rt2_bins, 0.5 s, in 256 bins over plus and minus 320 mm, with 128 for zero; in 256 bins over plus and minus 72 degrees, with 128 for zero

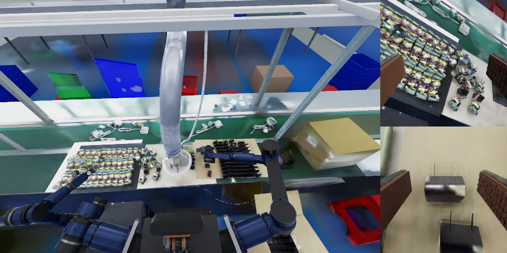R 616 -163 53, 50 5 -86, 10 -100 0, 63. L 320 529 366, 79 0 -61, 31 -86 40, 75. Camera -82 -44 1189, 65 -1 -76, -4 -100 -2

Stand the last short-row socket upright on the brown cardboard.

0 127 129 122 128 128 129 56 128 128 128 128 128 128 1
